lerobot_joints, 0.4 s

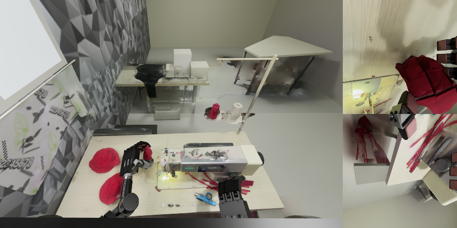R joints 56 -100 -92 -79 -7 -49 -50, 288 -293 106, 61 29 -73, 67 -69 29, 106, tips -34 87 165, 41 198 217, 36 224 192, 34 245 163. L joints 67 95 135 52 96 -48 29, 572 149 66, 57 -80 16, -71 -39 59, 94, tips -29 -94 162, 14 -194 196, 5 -218 172, 3 -236 141. Torso joints 14. Base. Camera 107 0 884, 73 1 -68, 0 -100 -1
{"right_j1.pos": 56.2, "right_j2.pos": -100.4, "right_j3.pos": -92.5, "right_j4.pos": -78.9, "right_j5.pos": -6.6, "right_j6.pos": -49.1, "right_j7.pos": -50.4, "right_grip.pos": 91, "right_thumb_x.pos": -33.7, "right_thumb_y.pos": 86.7, "right_thumb_z.pos": 165.3, "right_index_x.pos": 40.6, "right_index_y.pos": 197.8, "right_index_z.pos": 216.9, "right_middle_x.pos": 35.5, "right_middle_y.pos": 224.0, "right_middle_z.pos": 192.2, "right_ring_x.pos": 33.8, "right_ring_y.pos": 245.4, "right_ring_z.pos": 163.0, "left_j1.pos": 66.8, "left_j2.pos": 94.7, "left_j3.pos": 135.2, "left_j4.pos": 51.9, "left_j5.pos": 95.7, "left_j6.pos": -48.2, "left_j7.pos": 28.7, "left_grip.pos": 77, "left_thumb_x.pos": -29.4, "left_thumb_y.pos": -94.2, "left_thumb_z.pos": 161.8, "left_index_x.pos": 14.1, "left_index_y.pos": -194.1, "left_index_z.pos": 196.4, "left_middle_x.pos": 5.4, "left_middle_y.pos": -218.1, "left_middle_z.pos": 171.7, "left_ring_x.pos": 3.3, "left_ring_y.pos": -236.0, "left_ring_z.pos": 141.2, "t1.pos": 13.6, "forward.pos": 0.0, "left.pos": 0.0, "turn_left.pos": 0.0}

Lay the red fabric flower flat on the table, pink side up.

{"right_j1.pos": 56.2, "right_j2.pos": -100.4, "right_j3.pos": -92.5, "right_j4.pos": -78.9, "right_j5.pos": -6.6, "right_j6.pos": -49.1, "right_j7.pos": -50.4, "right_grip.pos": 91, "right_thumb_x.pos": -33.2, "right_thumb_y.pos": 87.0, "right_thumb_z.pos": 165.0, "right_index_x.pos": 41.3, "right_index_y.pos": 197.3, "right_index_z.pos": 216.3, "right_middle_x.pos": 36.0, "right_middle_y.pos": 223.9, "right_middle_z.pos": 192.1, "right_ring_x.pos": 33.3, "right_ring_y.pos": 245.2, "right_ring_z.pos": 162.9, "left_j1.pos": 67.3, "left_j2.pos": 93.7, "left_j3.pos": 135.5, "left_j4.pos": 52.1, "left_j5.pos": 96.2, "left_j6.pos": -48.3, "left_j7.pos": 28.8, "left_grip.pos": 77, "left_thumb_x.pos": -28.7, "left_thumb_y.pos": -94.1, "left_thumb_z.pos": 162.7, "left_index_x.pos": 14.5, "left_index_y.pos": -194.1, "left_index_z.pos": 196.4, "left_middle_x.pos": 5.3, "left_middle_y.pos": -218.1, "left_middle_z.pos": 171.6, "left_ring_x.pos": 3.4, "left_ring_y.pos": -236.1, "left_ring_z.pos": 141.2, "t1.pos": 13.6, "forward.pos": 0.0, "left.pos": 0.0, "turn_left.pos": 0.0}
